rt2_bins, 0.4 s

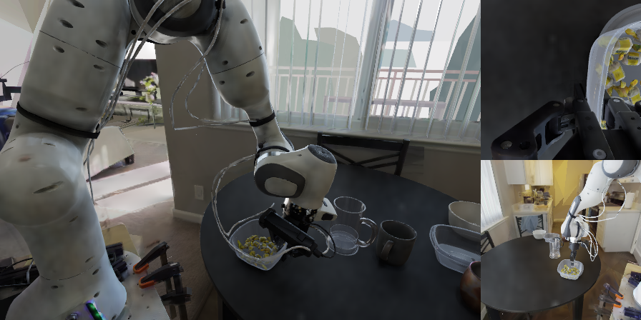R 472 -89 35, -7 21 -97, -29 93 23, 16. Camera 46 -496 584, 52 76 -40, 82 -57 0

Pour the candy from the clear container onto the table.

0 127 129 131 122 125 128 208
